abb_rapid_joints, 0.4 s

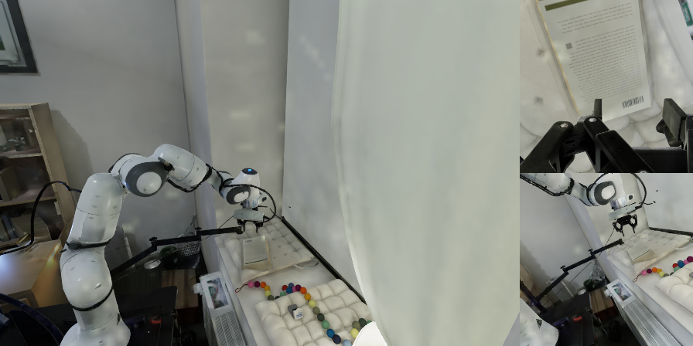R joints 28 23 1 -105 10 134 -48, 579 340 206, 3 18 -98, -93 36 3, 59. Camera 392 -695 896, 21 92 -34, 98 -22 0
MoveAbsJ [27.8,22.6,0.7,-105.0,10.3,134.1,-47.7], vmax, fine, tool0;
g_MoveTo 59.4;

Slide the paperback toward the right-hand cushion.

MoveAbsJ [28.4,33.8,2.8,-87.9,10.2,126.8,-51.7], vmax, fine, tool0;
g_MoveTo 59.7;
